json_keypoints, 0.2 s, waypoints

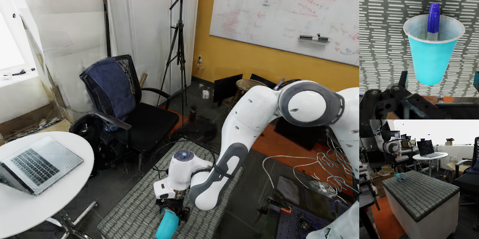R 537 164 121, -2 23 -97, -100 -3 1, 88. Camera 360 471 951, 38 -68 -62, -85 -52 6
{"arm": {"points": [538.9, 136.7, 237.6, 590.9, 166.1, 120.4, 482.9, 162.6, 121.4]}}

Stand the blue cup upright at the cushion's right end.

{"arm": {"points": [544.2, 145.1, 200.4, 596.8, 175.6, 83.7, 488.9, 171.1, 83.9]}}
